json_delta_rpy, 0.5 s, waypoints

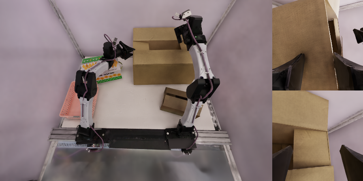R 567 -366 371, 92 -26 -30, -7 -85 53, 86. L 571 18 237, 65 -75 -11, -15 -27 95, 51. Camera -128 -5 838, 50 -1 -87, -2 -100 -1

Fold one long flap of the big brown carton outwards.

{"right": {"position": {"x": -90.9, "y": -33.0, "z": -3.4}, "rotation": {"roll": 11.9, "pitch": 8.0, "yaw": -11.0}, "grip": 1.00}, "left": {"grip": 0.58}}
